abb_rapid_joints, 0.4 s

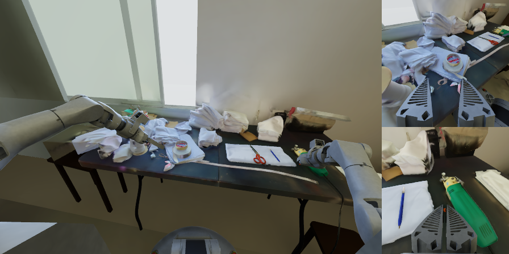R joints -62 -30 18 -70 17 -57 4, 406 -634 18, 65 -28 -71, -40 -91 0, 8. L joints 30 62 53 -93 -56 51 -26, 422 218 140, 50 -44 -74, -66 -75 0, 97. Base. Camera -238 25 592, 89 0 -46, 0 -100 0
T_ROB_R: MoveAbsJ [-61.5,-30.2,18.2,-69.5,16.6,-56.6,3.7], vmax, fine, tool0;
T_ROB_R: g_MoveTo 7.9;
T_ROB_L: MoveAbsJ [29.6,62.2,53.5,-93.3,-56.0,50.5,-25.6], vmax, fine, tool0;
T_ROB_L: g_MoveTo 97.4;
Set_base [0.0,0.0,0.0];

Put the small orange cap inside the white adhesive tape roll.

T_ROB_R: g_MoveTo 0.0;
T_ROB_L: g_MoveTo 98.4;
